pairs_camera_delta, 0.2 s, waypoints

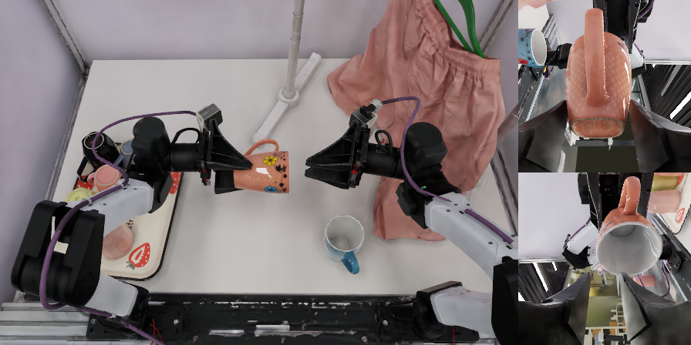R 99 -14 781, -97 -18 14, 3 52 85, 34. L -24 1 813, 100 -1 -2, -2 -50 -86, 67. Camera 948, -3 -50 -87

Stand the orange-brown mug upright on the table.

R: position x=-35 y=-11 z=+0 rotation rx=+1.2 ry=+0.1 rz=-0.2 grip=-1 | L: rotation rx=+0.1 ry=-0.5 rz=-0.2 grip=-41
